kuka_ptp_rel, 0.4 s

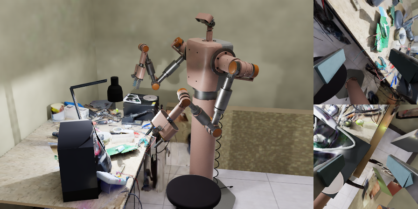R joints 130 -71 -79 -121 24 146 4, 370 -418 196, 28 1 -96, -2 -100 -2, 78. L joints -102 -97 89 -125 -15 106 -33, 506 339 121, 49 -35 -80, 29 -80 53, 78. Camera 993 1736 861, -32 -88 -34, -94 35 0

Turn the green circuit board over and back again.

L: PTP_REL {A1 21.88, A2 -10.36, A3 6.53, A4 -2.24, A5 5.83, A6 -38.94, A7 -8.80}
